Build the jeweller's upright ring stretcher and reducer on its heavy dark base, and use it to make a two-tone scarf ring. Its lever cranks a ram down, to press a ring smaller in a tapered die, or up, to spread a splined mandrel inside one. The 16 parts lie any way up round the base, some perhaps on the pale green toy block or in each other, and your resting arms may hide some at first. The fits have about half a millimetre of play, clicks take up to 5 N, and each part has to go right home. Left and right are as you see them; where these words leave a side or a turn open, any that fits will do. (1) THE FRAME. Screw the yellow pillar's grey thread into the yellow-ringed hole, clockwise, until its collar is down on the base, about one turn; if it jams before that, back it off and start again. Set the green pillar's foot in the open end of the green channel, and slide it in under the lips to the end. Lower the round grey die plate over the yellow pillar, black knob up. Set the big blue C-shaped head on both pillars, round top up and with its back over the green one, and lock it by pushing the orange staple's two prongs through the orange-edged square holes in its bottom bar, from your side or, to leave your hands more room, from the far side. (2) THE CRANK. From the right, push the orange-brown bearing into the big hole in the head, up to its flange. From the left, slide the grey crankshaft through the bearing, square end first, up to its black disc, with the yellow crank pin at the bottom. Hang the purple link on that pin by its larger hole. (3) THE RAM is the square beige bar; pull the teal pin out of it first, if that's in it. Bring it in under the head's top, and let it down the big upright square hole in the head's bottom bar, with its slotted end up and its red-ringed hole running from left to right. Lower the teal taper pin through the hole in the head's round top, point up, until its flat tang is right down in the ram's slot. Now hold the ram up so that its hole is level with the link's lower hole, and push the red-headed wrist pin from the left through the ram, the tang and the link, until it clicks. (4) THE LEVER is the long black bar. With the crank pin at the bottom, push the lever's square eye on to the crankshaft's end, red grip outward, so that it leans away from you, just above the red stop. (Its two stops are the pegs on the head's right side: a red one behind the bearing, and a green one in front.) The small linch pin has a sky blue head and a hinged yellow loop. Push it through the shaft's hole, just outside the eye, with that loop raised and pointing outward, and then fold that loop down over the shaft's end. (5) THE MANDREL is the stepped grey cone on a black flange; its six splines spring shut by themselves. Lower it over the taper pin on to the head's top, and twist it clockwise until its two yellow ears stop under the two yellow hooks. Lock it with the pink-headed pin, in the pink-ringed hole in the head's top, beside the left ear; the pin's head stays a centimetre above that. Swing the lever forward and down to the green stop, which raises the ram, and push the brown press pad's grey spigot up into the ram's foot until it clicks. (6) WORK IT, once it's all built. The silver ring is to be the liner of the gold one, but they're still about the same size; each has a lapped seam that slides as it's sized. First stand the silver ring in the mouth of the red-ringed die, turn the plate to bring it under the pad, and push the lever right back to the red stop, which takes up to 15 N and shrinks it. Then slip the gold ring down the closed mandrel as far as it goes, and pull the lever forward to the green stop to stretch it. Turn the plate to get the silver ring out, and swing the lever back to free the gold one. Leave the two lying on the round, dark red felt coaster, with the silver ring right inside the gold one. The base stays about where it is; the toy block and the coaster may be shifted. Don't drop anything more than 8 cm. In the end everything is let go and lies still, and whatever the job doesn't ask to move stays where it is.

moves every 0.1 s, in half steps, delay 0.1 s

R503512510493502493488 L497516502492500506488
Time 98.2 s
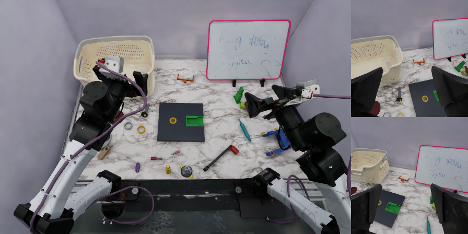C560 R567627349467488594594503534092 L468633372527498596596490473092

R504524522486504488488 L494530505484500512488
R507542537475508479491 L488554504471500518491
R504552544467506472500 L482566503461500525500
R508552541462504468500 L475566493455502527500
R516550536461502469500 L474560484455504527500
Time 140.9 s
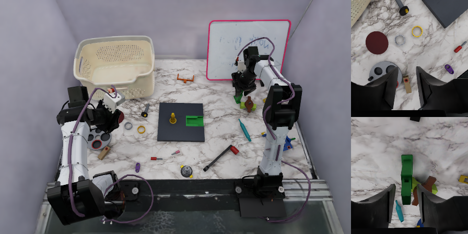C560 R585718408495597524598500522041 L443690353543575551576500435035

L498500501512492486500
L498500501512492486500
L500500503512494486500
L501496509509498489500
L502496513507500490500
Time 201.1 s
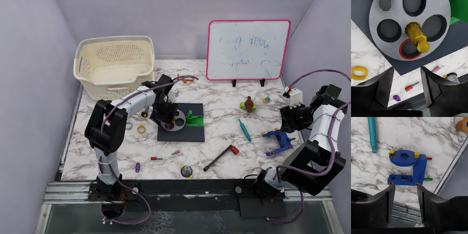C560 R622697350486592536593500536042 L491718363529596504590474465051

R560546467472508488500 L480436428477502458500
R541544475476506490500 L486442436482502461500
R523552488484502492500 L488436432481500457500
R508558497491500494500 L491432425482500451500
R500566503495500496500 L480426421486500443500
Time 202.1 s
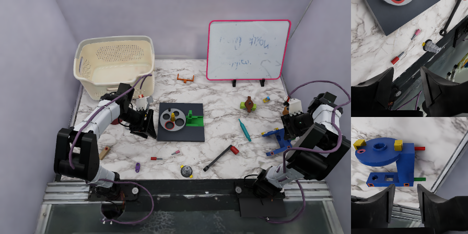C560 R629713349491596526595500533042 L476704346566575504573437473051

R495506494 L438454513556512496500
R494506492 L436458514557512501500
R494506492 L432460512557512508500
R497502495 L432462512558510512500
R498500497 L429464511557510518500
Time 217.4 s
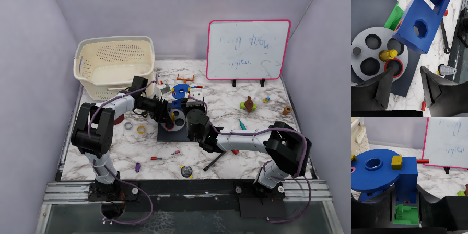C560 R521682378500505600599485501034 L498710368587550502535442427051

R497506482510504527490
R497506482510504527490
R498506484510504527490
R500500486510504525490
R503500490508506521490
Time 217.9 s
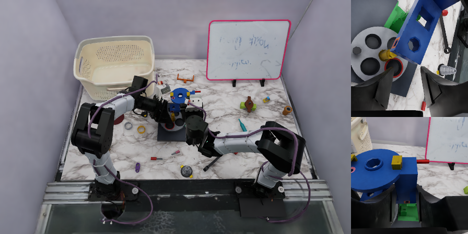C560 R519686376499504600599490501034 L498710368586550502535442427051

R504498492507506520490
R505500494507506520490
R505506494507504517490
R507504493507504517490
R507498493506504515490
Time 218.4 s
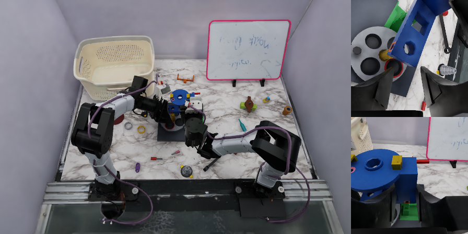C560 R519689375500503600600492501034 L498710368586550502535442427051

R505488494506504515490
R505484494507504517490
R505484494507502517490
R505484494507502517490
R505486494505502514490
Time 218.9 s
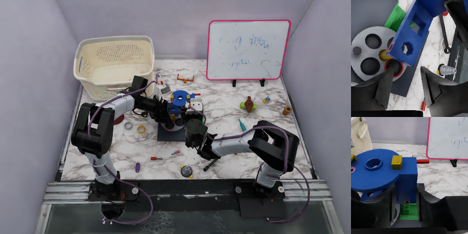C560 R520689375500502600600494500034 L498710368586550502535442427051

R502486496504502512490
R502486499504502509490
R500490500502500506490
R500492500
hold
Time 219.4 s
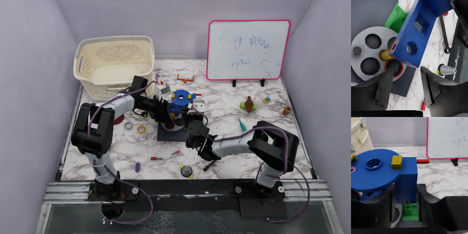C560 R520688375501500600600499499034 L498710368586550502535442427051

R500504500
R500510500
R500516500
R500520500
R498518501
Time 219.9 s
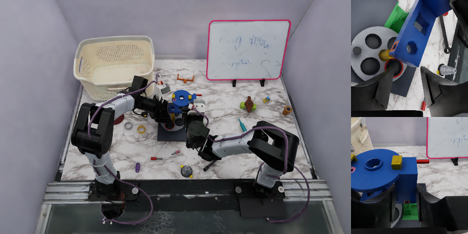C560 R520688374501500600600500499034 L498710368586550502535442427051

R498518501
R497518502
R497518502
R497520502
R497520502
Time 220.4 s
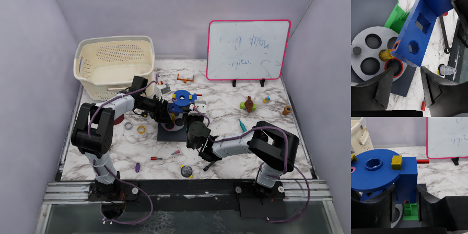C560 R521688374501499600600501499034 L498710368586550502535442427051

R497518502
R498510501
hold
hold
hold
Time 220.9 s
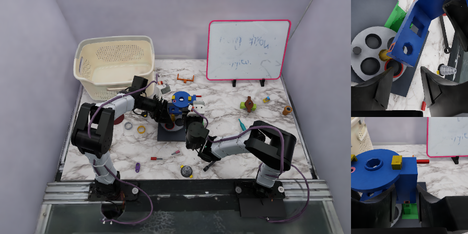C560 R520691375501500600600499499034 L498710368586550502535442427051

R498500501
R497500502
R497504502
R498508501
R498510501
R498510501
R498510501
R498510501
R500512500
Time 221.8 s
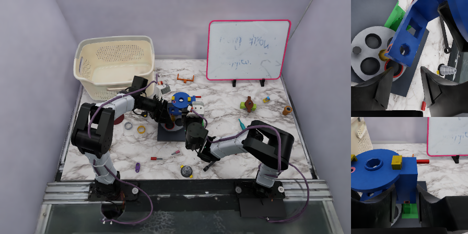C560 R520693375501501600600498499034 L498710368586550502535442427051

R500512500
R500512500
R500512500
R500508500
hold
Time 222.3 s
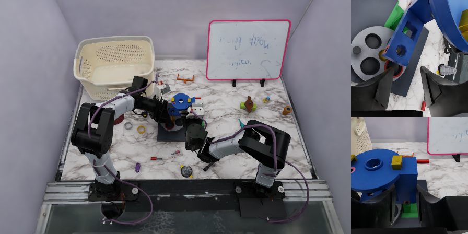C560 R520695375501501600600498499034 L498710368586550502535442427051

hold
hold
hold
hold
hold
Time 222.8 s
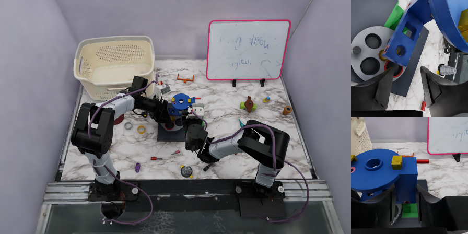C560 R520695375501500600600499499034 L498710368586550502535442427051

hold
hold
hold
R500500500501500502490
hold
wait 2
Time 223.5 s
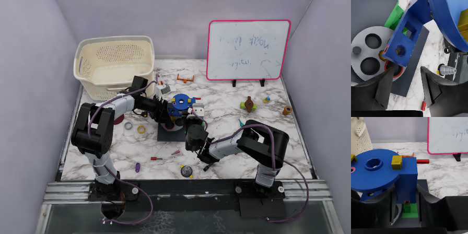C560 R520695375501500600600499499034 L498710368586550502535442427051

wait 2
R499502498
R499506498
R499510498
R500514500
R499512498
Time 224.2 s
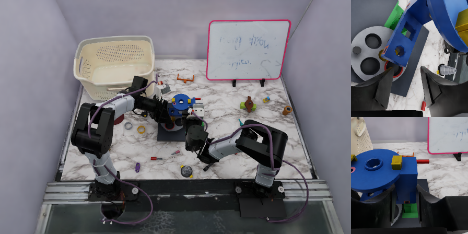C560 R520696375501500600600500499034 L498710368586550502535442427051

R499510498
R499510498
R499510498
R499508498
R499506498
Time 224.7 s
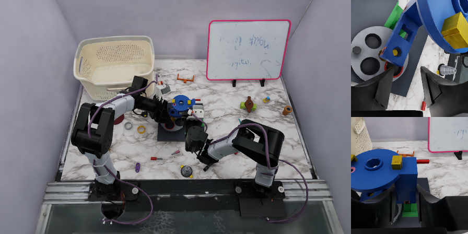C560 R520698375501500600600500499034 L498710368586550502535442427051

R499506498
R499506498
R500506500
R499504498
R499504498
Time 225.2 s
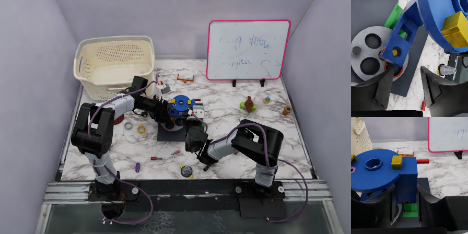C560 R520698375502499600600501498034 L498710368586550502535442427051

R499504498
R499504498
R499504498
R500504500
R500504500
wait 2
R500494500
R500494500
R500500500
R500506500
R500508500
R497512500
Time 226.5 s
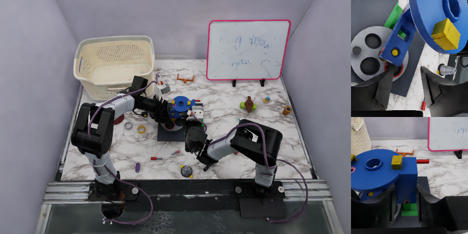C560 R520700375501500600600499499034 L498710368586550502535442427051

R497514500
R500512500501498502490
R500510500
R500510500
R497508500
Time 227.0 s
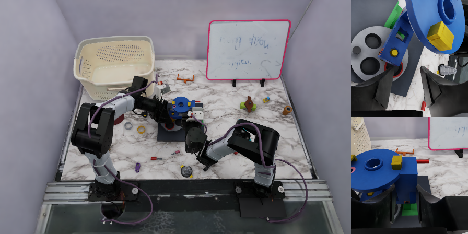C560 R520701375502500600600500498034 L498710368586550502535442427051

R497508500
R497508500
R497508500
R497508500
R499508498
R499508498
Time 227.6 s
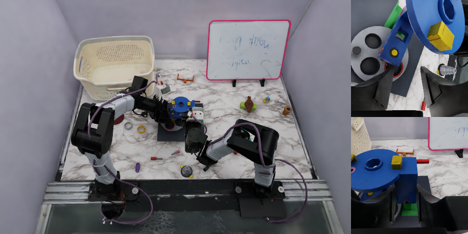C560 R520701375502499600600500498034 L498710368586550502535442427051

R499508498
R497508500
R498508501
R498508501
R498508501499500498514
R500506500499500498510
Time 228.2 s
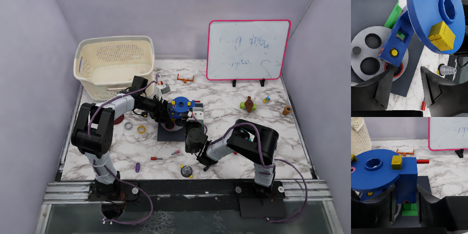C560 R520701375501499600600500499034 L498710368586550502535442427051

R500506500499500498510
R504502499
R506502501
R506502501
R506502501
R506502501
R506502501
R504502499
R504502499
R504502499
R504502499
hold
R504500482
R503502463
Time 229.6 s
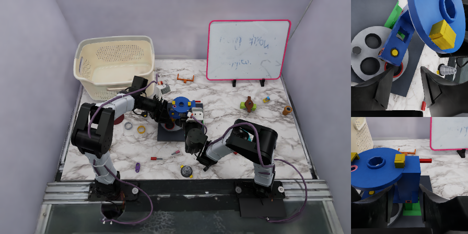C560 R519701374500499600600500500044 L498710368586550502535442427051

R506504447
R508506435
R504502426498500501500
R498500422498500504500
R467464440503494525500
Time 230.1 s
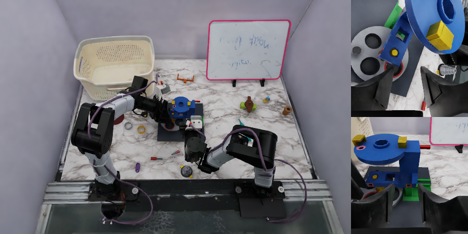C560 R518705362498502600600495502044 L498710368586550502535442427051

R441430459507490544500
R423402474509486560500
R406384482510484569500
R400372481510480572500
R402370477509478570500
